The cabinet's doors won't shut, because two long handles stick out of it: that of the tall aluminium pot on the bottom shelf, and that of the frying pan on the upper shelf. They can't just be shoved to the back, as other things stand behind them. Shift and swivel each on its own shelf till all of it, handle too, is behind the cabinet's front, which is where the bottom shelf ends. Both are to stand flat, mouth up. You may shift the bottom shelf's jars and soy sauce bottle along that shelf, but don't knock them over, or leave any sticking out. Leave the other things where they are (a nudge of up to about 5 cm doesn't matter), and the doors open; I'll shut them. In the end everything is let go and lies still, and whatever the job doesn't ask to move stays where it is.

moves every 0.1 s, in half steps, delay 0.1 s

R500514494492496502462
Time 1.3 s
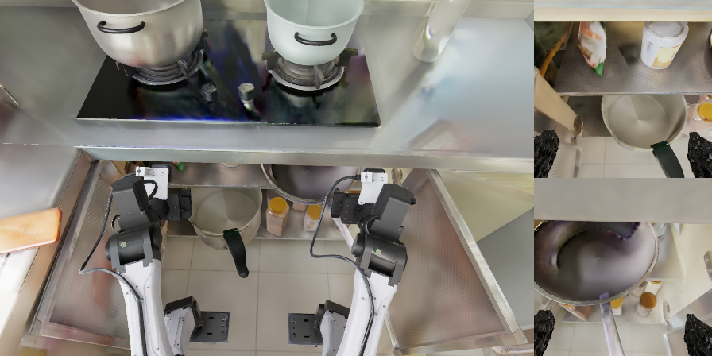C558 R556665341506554584600502492094 L441667343500559581600501500094

R501530490486492503462
R501558478472484507480
R495578472461474510500
R488592463455468512500
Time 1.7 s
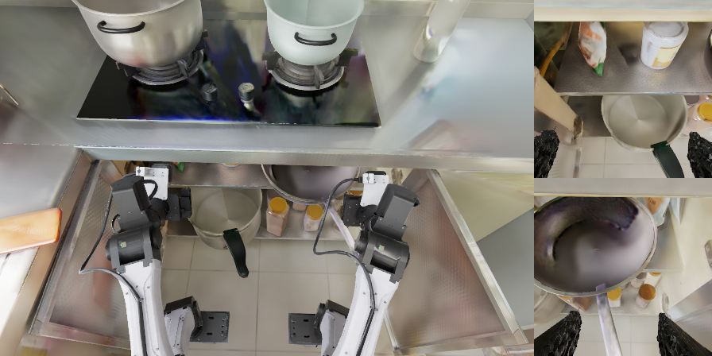C558 R559672339504563578600503493057 L441667343500559581600501500094

R480592461453462514500
R476584459457462514500
R476578457459464514500
R476558463467468512500
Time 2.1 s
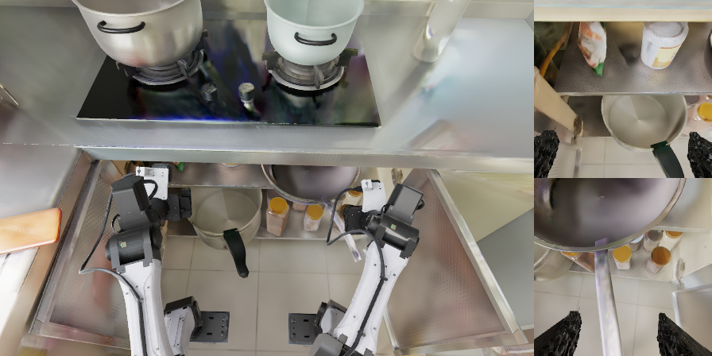C558 R560685337492579561600508503057 L441667343500559581600501500094

R478548467473474513500
R477526475483480511500
R479512481491486510500
R479504485495490510500
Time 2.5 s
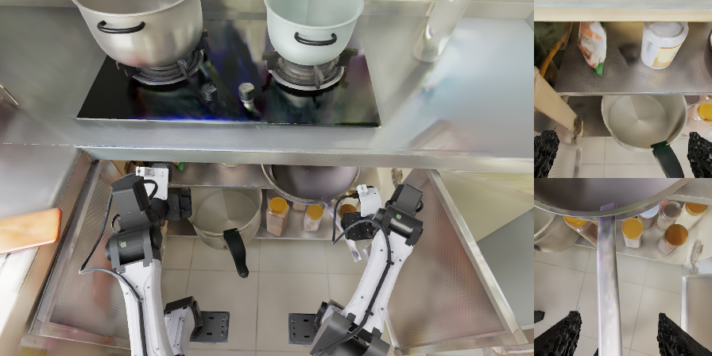C558 R560692334485586549599511511057 L441667343500559581600501500094

R481502487497494510500
R483500489497496512500
R483500489497496512500
R484500491497496510500
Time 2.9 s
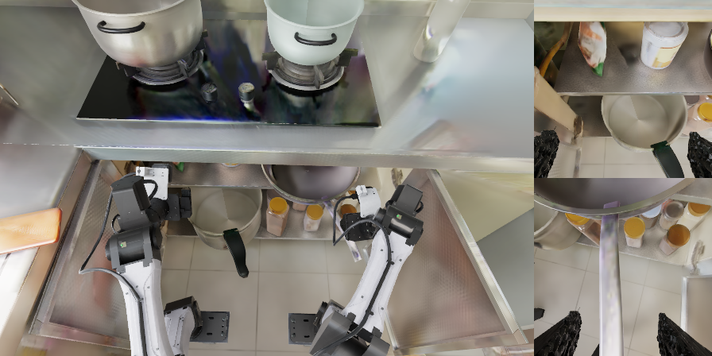C558 R559692333483585549598512513057 L441667343500559581600501500094

R488500493498496506500
R492500498
hold
hold
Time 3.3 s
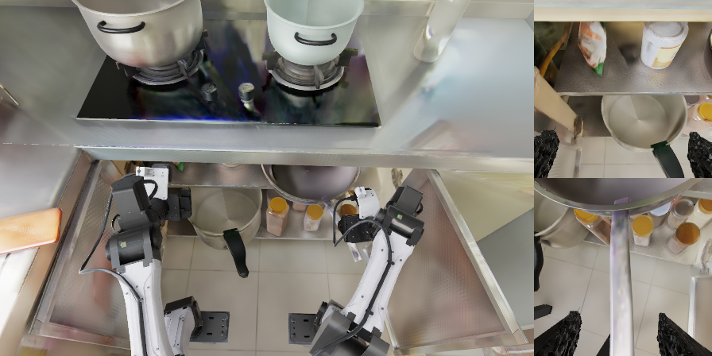C558 R558693332480585548598515515057 L441667343500559581600501500094

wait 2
R495520514500500500495
R489544525500500500495
R484564535
R488572545
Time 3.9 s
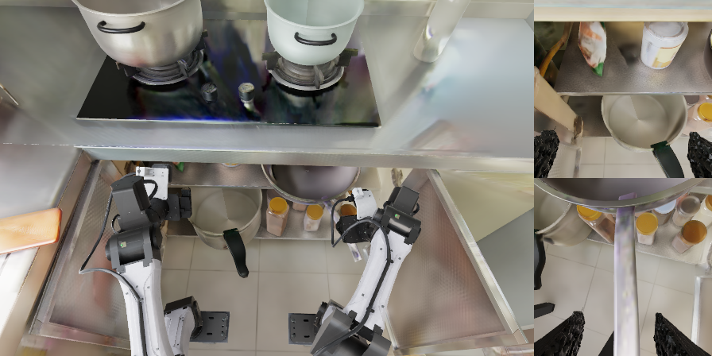C558 R555698333476586544597518517052 L441667343500559581600501500094

R492556548506508494500
R494542544509510490500
R482522533506516492500
R471510521504520496500
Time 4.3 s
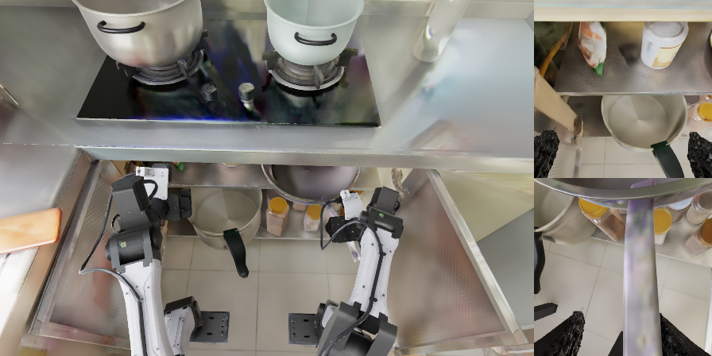C558 R550706337475587544597519517052 L441667343500559581600501500094

R451500511500532506500
R440494505497542514500
R434490507495552524500
R431490510494558532500
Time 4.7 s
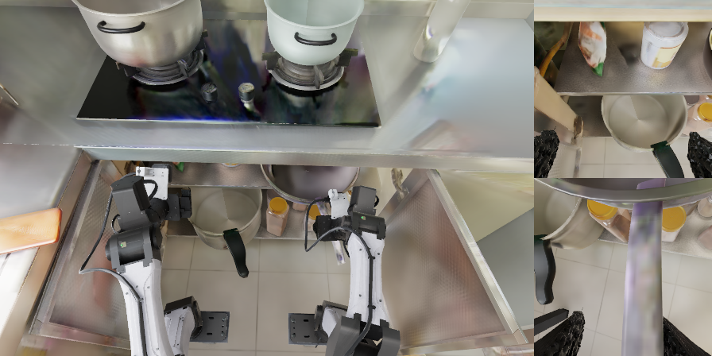C558 R541707337475587542597524508052 L441667343500559581600501500094

R433488519496562538500
R431488522498562542500
R430484530502564544500
R428480538505564548500
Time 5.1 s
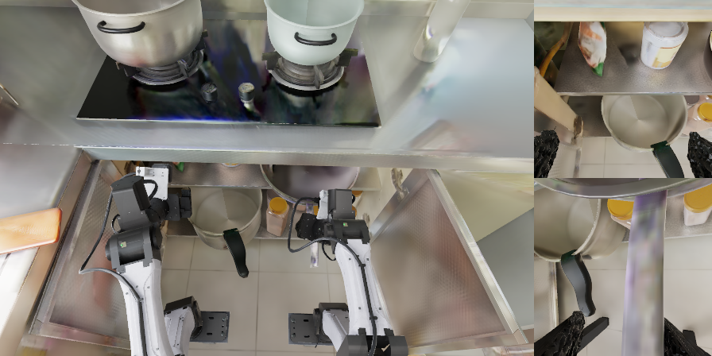C558 R527707336469585541589542481052 L441667343500559581600501500094

R440476543510558545500
R453474548514552541500
R478468547515542549500
R492464544517532559500
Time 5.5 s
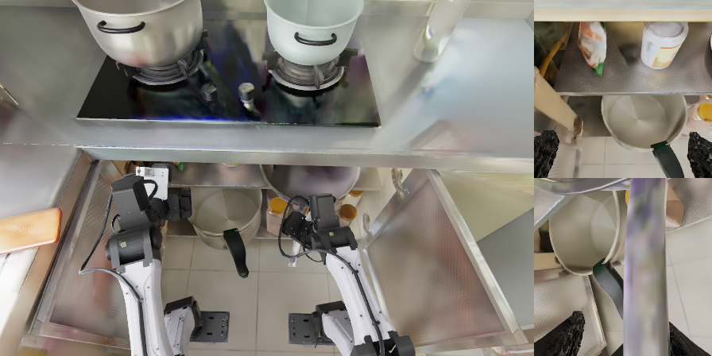C558 R518708337462580546573557462052 L441667343500559581600501500094

R506464532518522573500
R513462525522512583500
R507460520527506590500
R499454518535504590500
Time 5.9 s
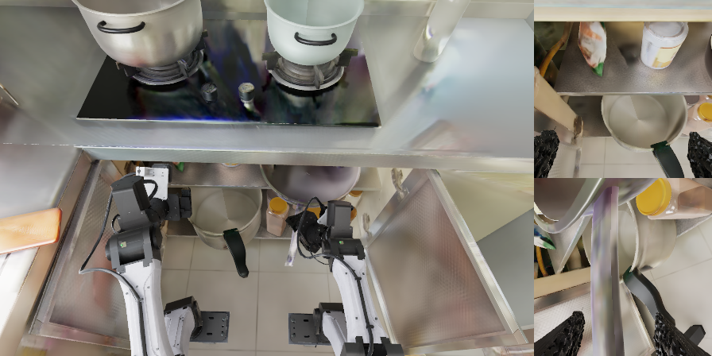C558 R523711339443562554540578452052 L441667343500559581600501500094

R491450516536500576500
R493444516537498560500
R497444516532498538500
R499452514527498519500
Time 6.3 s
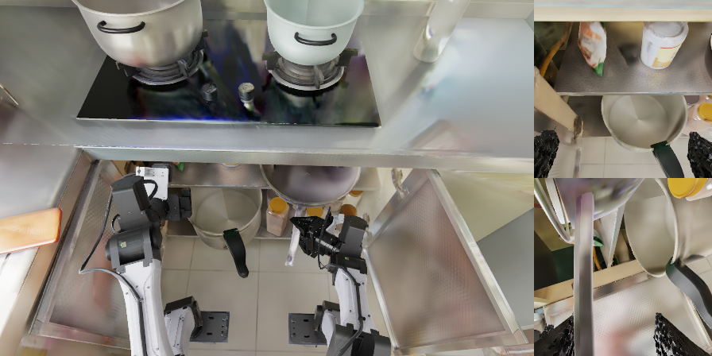C558 R523711339429537560511590457052 L441667343500559581600501500094

R499458514524498507500
R501470510518500503500
R504480508514500501500
R504486506512502501500
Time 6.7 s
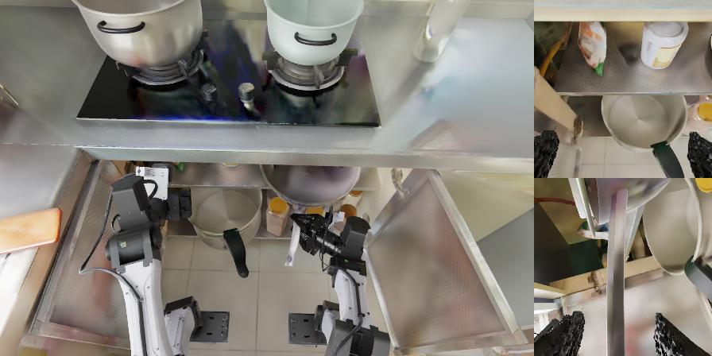C558 R523707340426529561506593463052 L441667343500559581600501500094

R504490506510502499500
R502492506508502498500
R502492506506502498500
R502496504
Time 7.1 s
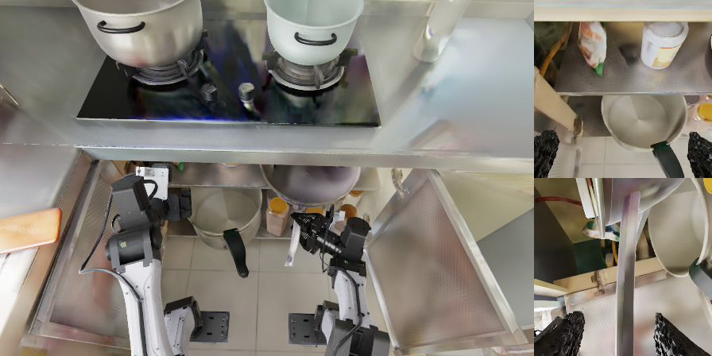C558 R523706340426526562505594466052 L441667343500559581600501500094

hold
hold
hold
R500506494498506498478
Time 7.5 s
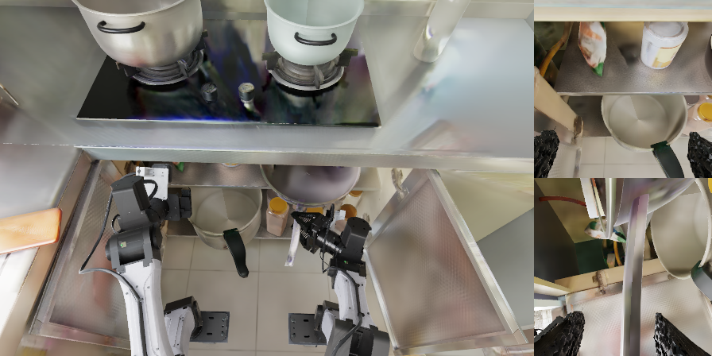C558 R523705341426525563505595468052 L441667343500559581600501500094

R499508490498510498478
R501506490500510498460
R502502498500508498469
R502498504500504500484
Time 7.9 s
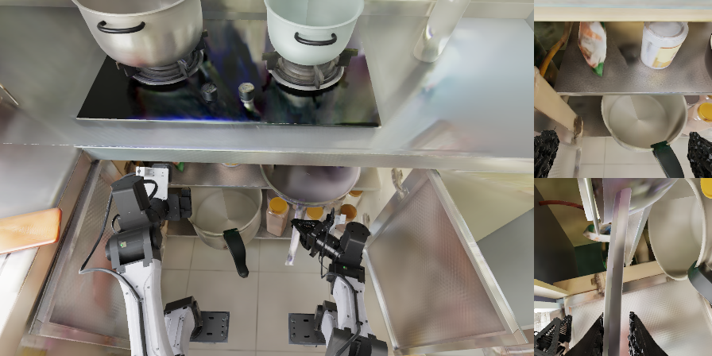C558 R523707338428526565505595468017 L441667343500559581600501500094

R502496506500504500484
R502496506500504500484
R493486524498506500490
R482478543498510500490
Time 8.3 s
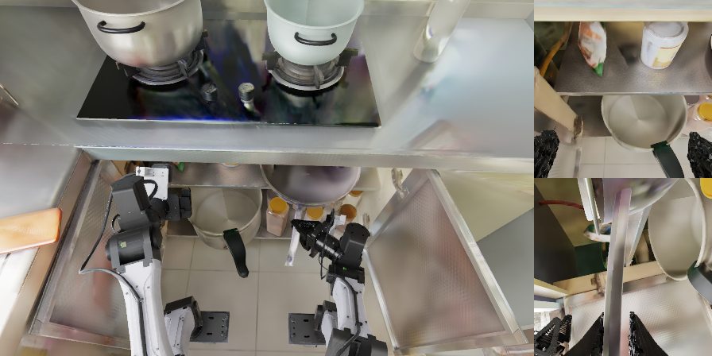C558 R523707339429526565505595468017 L441667343500559581600501500094

R470476575500522500490
R467470602502532500490
R458470622504550500490
R457470630504564500490
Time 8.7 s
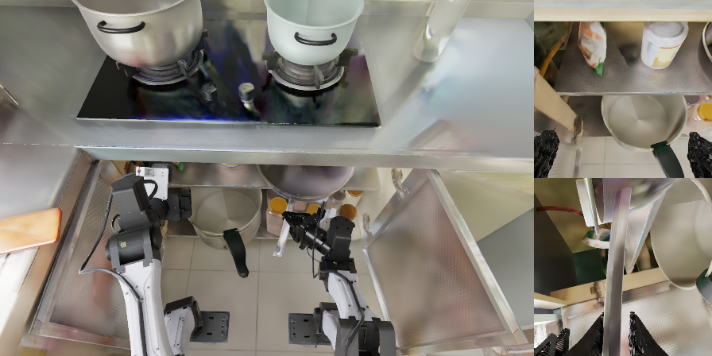C558 R515707346432528568505594466017 L441667343500559581600501500094

R463476624502576502490
R480480621504586504490
R494484616504590504490
R506488610506594502490
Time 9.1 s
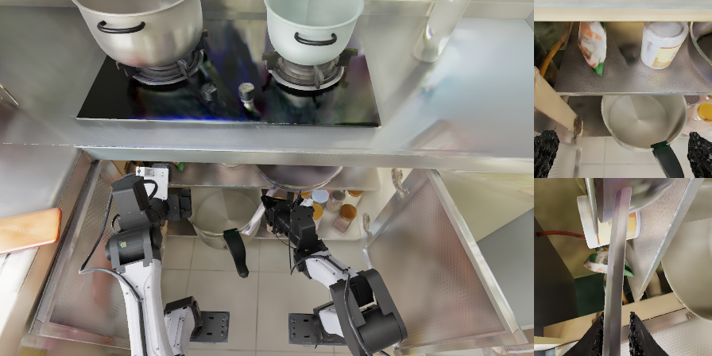C558 R497707360449529581499594465017 L441667343500559581600501500094

R512490607504594502490
R519494603504594502490
R525496599504594502490
R529496596504592500490
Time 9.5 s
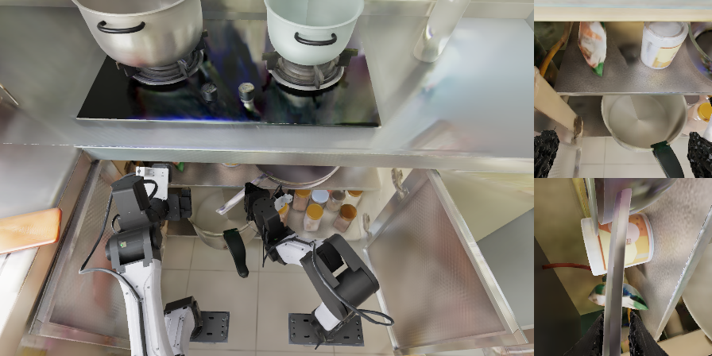C558 R487707371469528591491594468017 L441667343500559581600501500094

R525494593502586500490
R517494591502580500490
R512494583500566498490
R508496573500554498490
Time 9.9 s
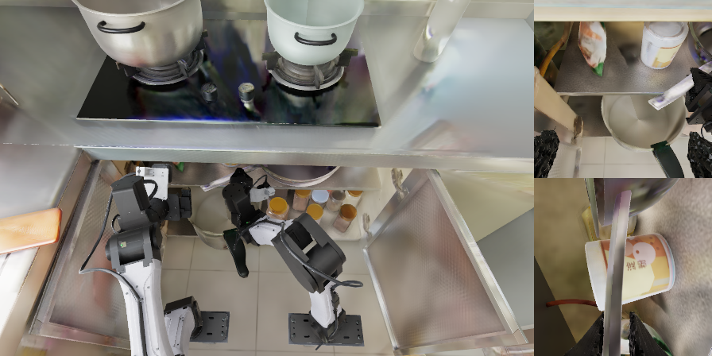C558 R479707386498527596481594473017 L441667343500559581600501500094

R507496556500540498490
R504498544500528496490
R513498529500522496490
R517496517500518498490
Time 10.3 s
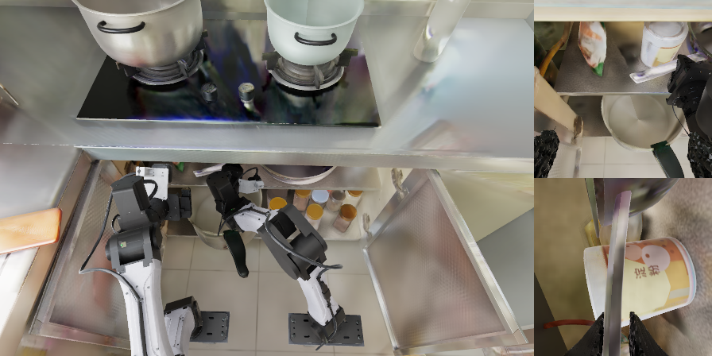C558 R475707392506527596479594475017 L441667343500559581600501500094

R519496511500516498490
R521496511500514498490
R521496511500514498490
R521496511500514498490
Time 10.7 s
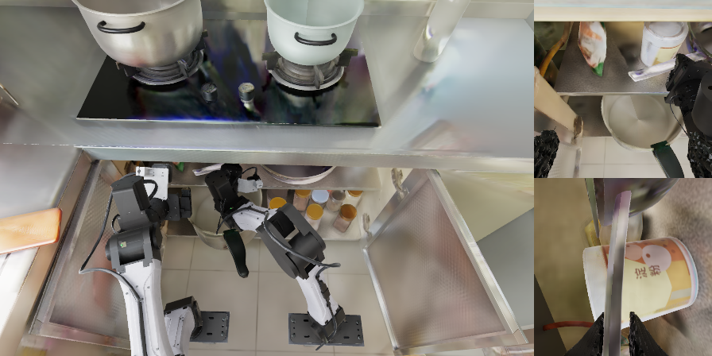C558 R475707393507527596479594475017 L441667343500559581600501500094

R522496509500514498490
R522498507500514496490
R522500505500512496490
R522500503500510496490
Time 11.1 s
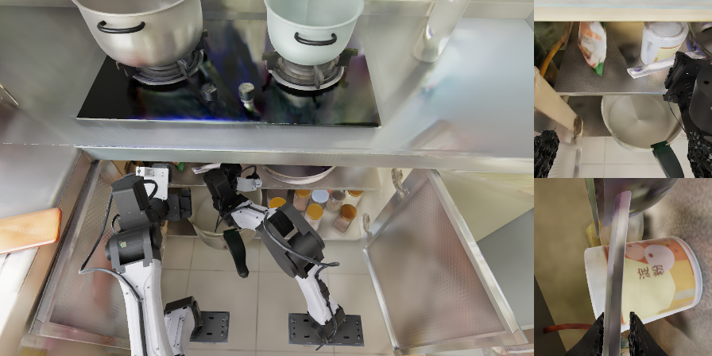C558 R475707394509527596478594475017 L441667343500559581600501500094

R520500501500508496490
R516500503500506496490
R512500503
R508500502
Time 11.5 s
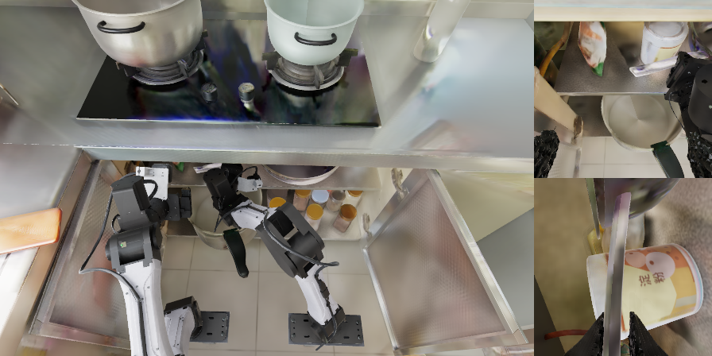C558 R477707394513527595477594476017 L441667343500559581600501500094

hold
hold
hold
R494500500
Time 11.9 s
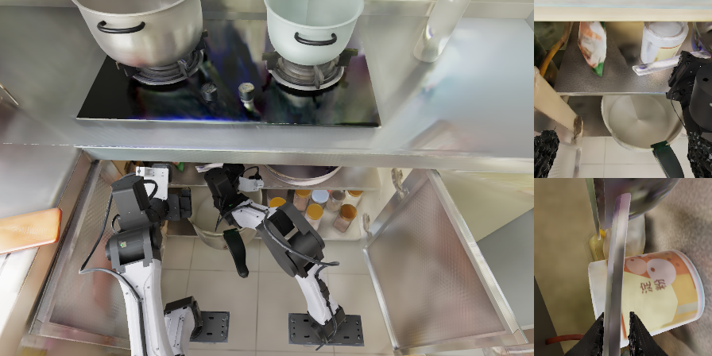C558 R478707394514527595477594477017 L441667343500559581600501500094

R496500500
R496500500500498498524
R496500500500498498524
R494500500500496498520
R480502499500490502500
R468502494500486506500
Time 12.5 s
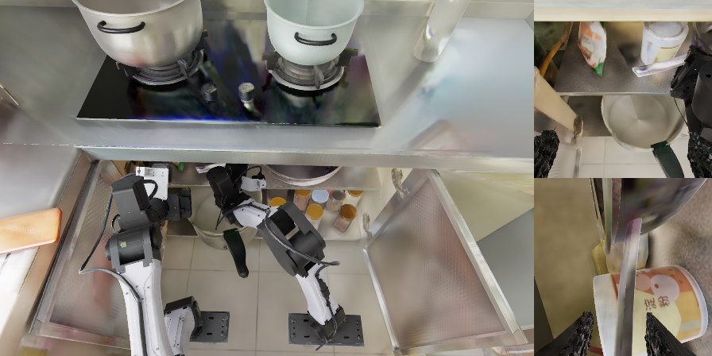C558 R481707395520526594480595478040 L441667343500559581600501500094

R468502494500486506500
R472502495500488506530
R476502493500490506530
R479498477500492504526
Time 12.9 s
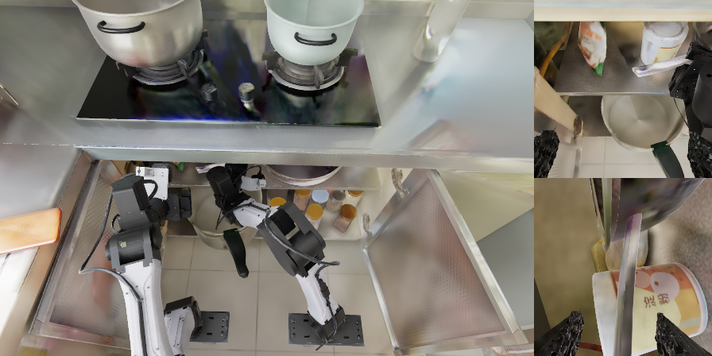C558 R480707395518526595479595477069 L441667343500559581600501500094

R480494463500494504511
R478486429500494498505
R483476399498494494500
R514474395495488476500
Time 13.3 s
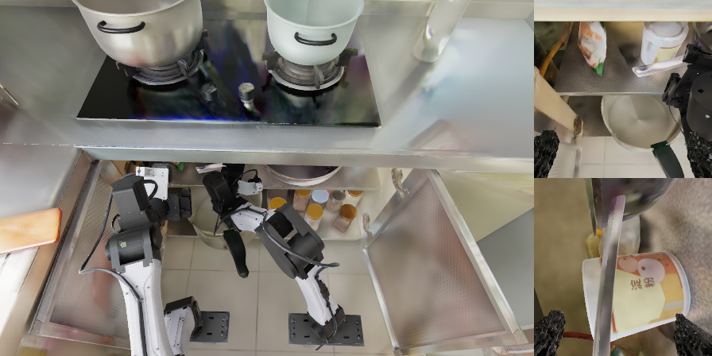C558 R477709390514528595482595475080 L441667343500559581600501500094

R545482404492482458500
R575510412487476437500
R580528416484468425500
R574538426482462419500
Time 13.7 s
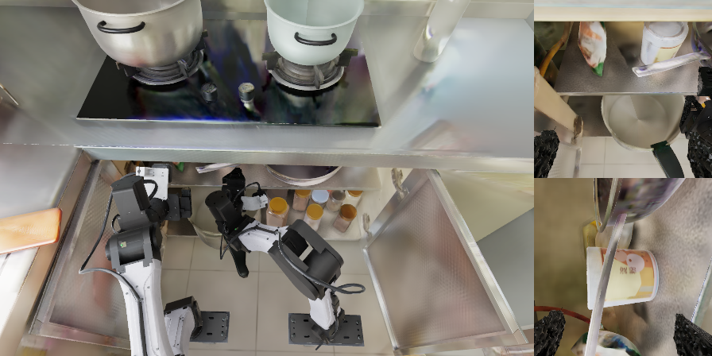C558 R482708373510530595505595469080 L441667343500559581600501500094

R567538435482460417500
R567546449484462417500
R567560453484462415500
R566574465487464413500
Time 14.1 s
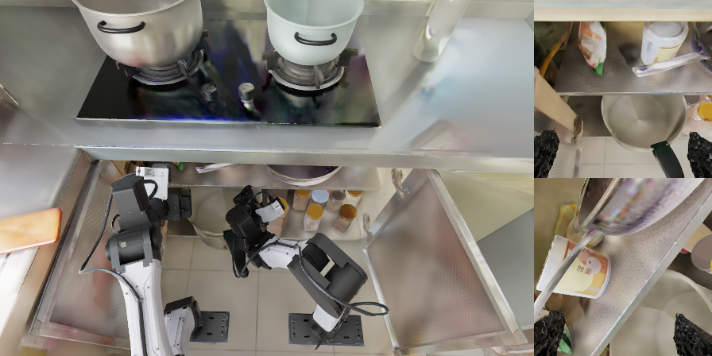C558 R495716363508538592554576464080 L441667343500559581600501500094

R565580475489464411500
R559582487491464411500
R554594493489464409500
R546598498489466413500
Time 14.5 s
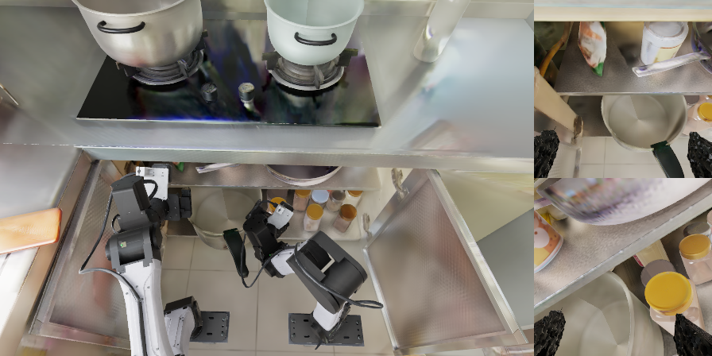C558 R505728360511541591583547469080 L441667343500559581600501500094

R538592504492466419500
R522566509497472438500
R514544509500476454500
R504512506503484474500
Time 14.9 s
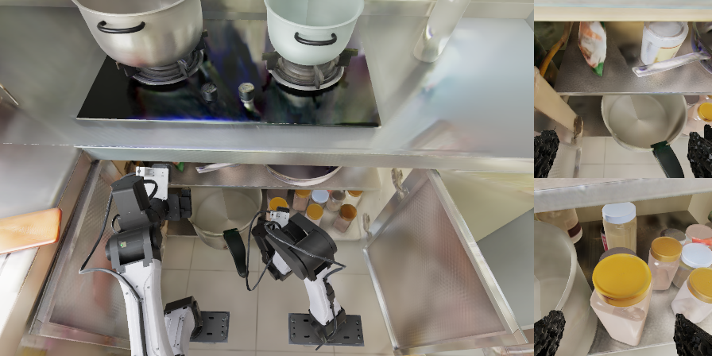C558 R511745361515543589598504481080 L441667343500559581600501500094

R500498504505490488500
R500494502504494496500
hold
R502502496
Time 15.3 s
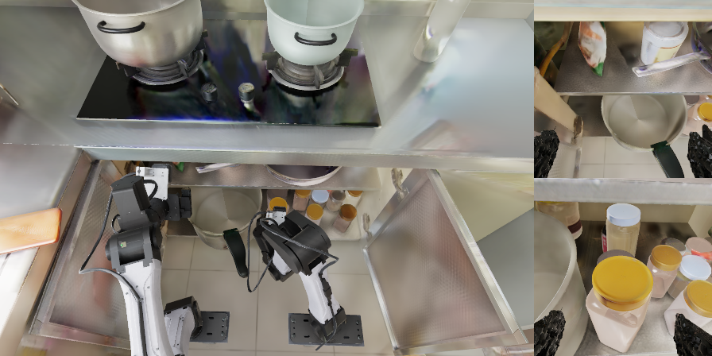C558 R510744362514540591599499485080 L441667343500559581600501500094

R504506496
R504508494
R506508492
R504506492
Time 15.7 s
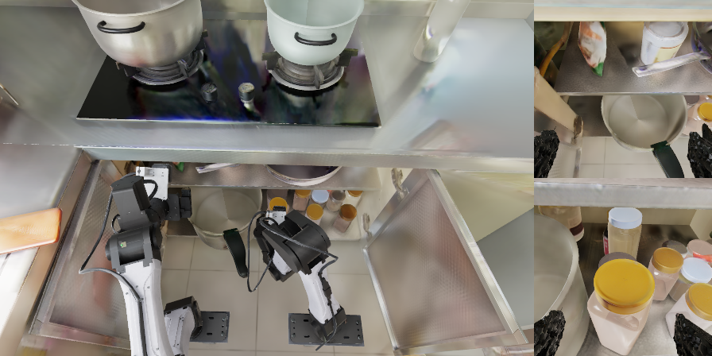C558 R510744362513540591599499486080 L441667343500559581600501500094

R504504496
hold
hold
hold
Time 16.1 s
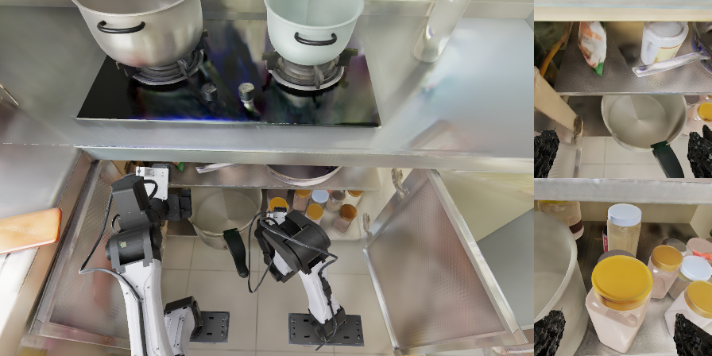C558 R511745361513540591599499486080 L441667343500559581600501500094

hold
R503510518502500500506
R508520536504500500506
R509528563506500500500
R498520584512498503500
R487510587516496503500
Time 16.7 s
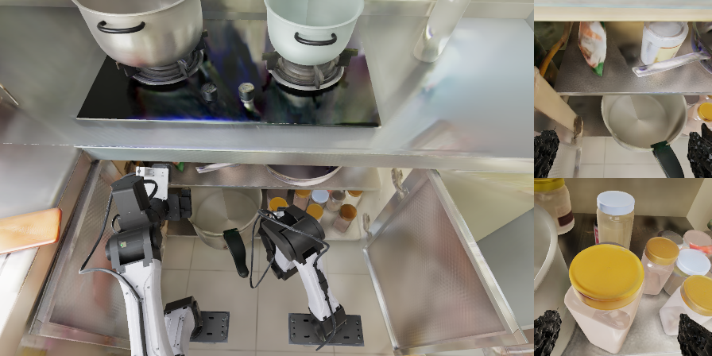C558 R515751365516542590599497484085 L441667343500559581600501500094

R486508579516494503500
R485502559512494503495
R488494543510494503495
R489488527508496500469
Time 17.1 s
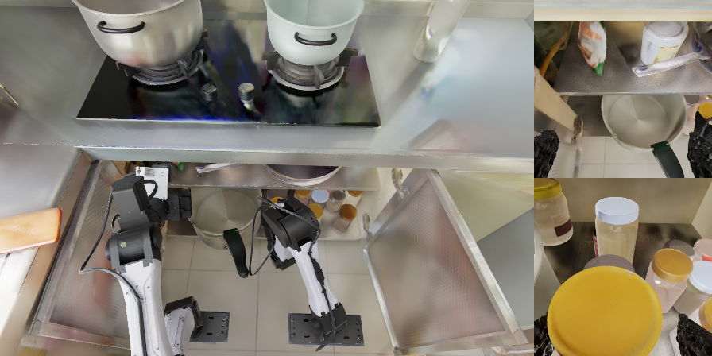C558 R515755375515538591599499484082 L441667343500559581600501500094

R491490520506498500471
R493492516504500500484
R493492514504500500487
R493492514504500500487
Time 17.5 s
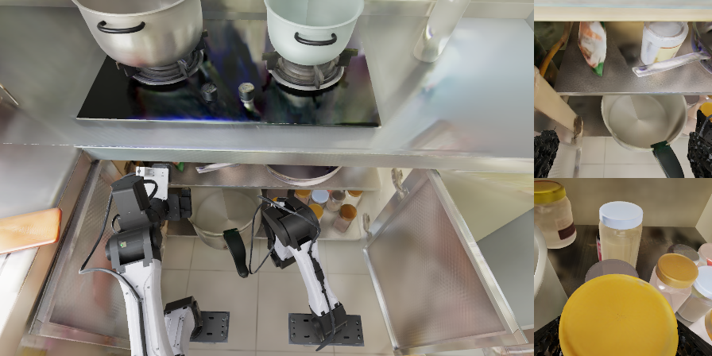C558 R514755377513537592599500486065 L441667343500559581600501500094

R493492514504500500487
R495486514
R495480510
R507478510504490502490
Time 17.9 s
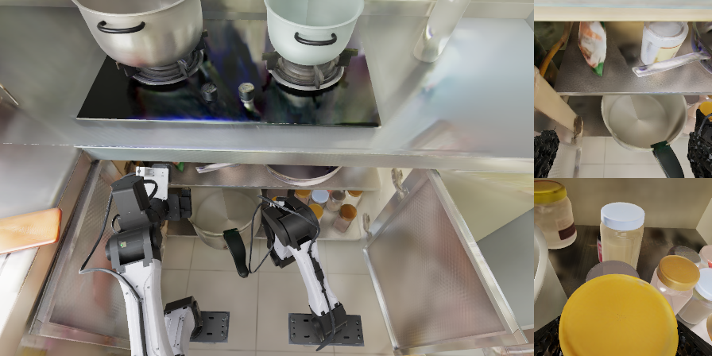C558 R514755377513536592599499486065 L441667343500559581600501500094

R517474511504480502490
R537476514504462502490
R550476509504448502490
R552476509504440500490
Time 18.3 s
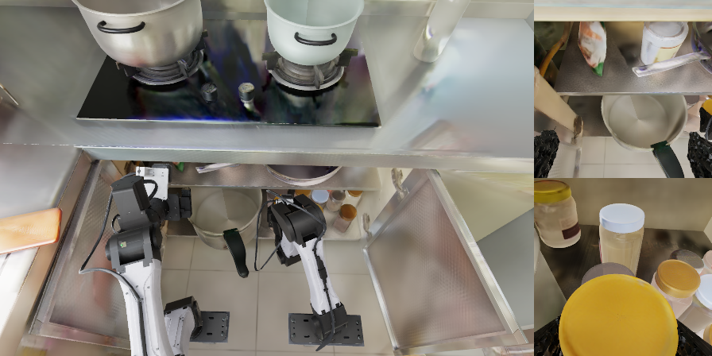C558 R521755380502537593600501497065 L441667343500559581600501500094

R544478504506434500490
R522480497506438498490
R508482492506442500490
R489486489506454500490
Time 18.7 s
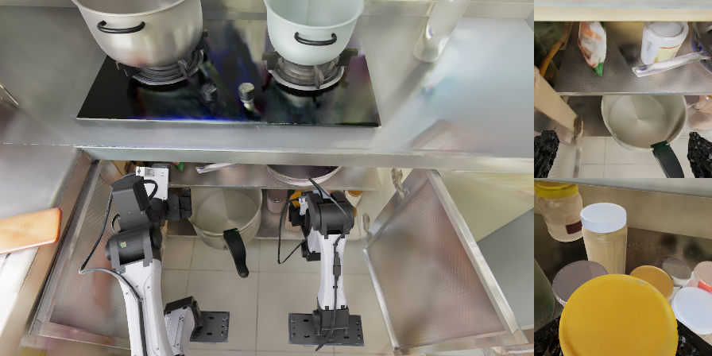C558 R534755382486538591599502515065 L441667343500559581600501500094

R482490493506466500490
R480492497506478500490
R480494501506484502490
R482494501504488502490
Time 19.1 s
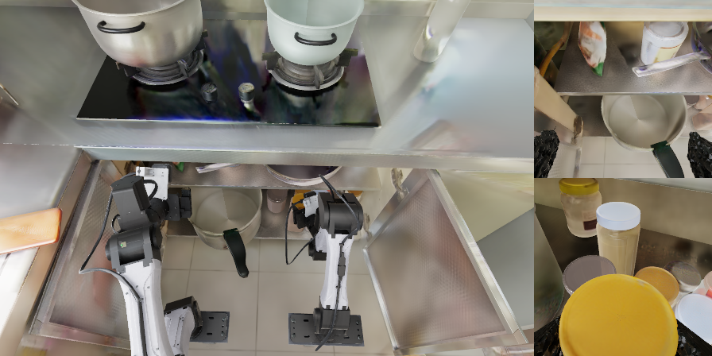C558 R534755381474537589596500528065 L441667343500559581600501500094

R484494501504490504490
R486494499502492504490
R486494499502494504490
R486494499502494504490
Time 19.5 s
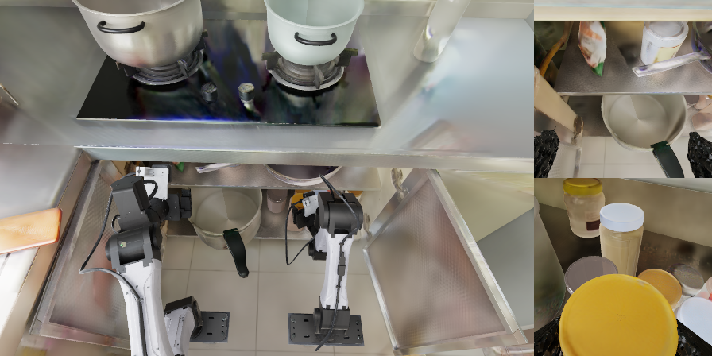C558 R534755381473536589596500529065 L441667343500559581600501500094

R486494499502494504490
R488494499502494504490
R488494499502494504490
R490494499502494504490
R492494500
R496494502
